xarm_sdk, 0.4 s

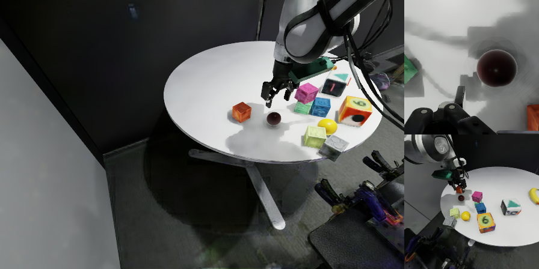R 565 78 98, -1 0 -100, 2 100 0, 78. Camera 157 540 548, 64 -25 -72, -44 -90 -8
arm.set_servo_cartesian([564.8, 78.1, 97.8, -179.8, -0.5, 179.1])
arm.set_gripper_position(748)

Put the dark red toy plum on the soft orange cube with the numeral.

arm.set_servo_cartesian([567.1, 78.8, 40.7, -179.9, -0.4, 179.1])
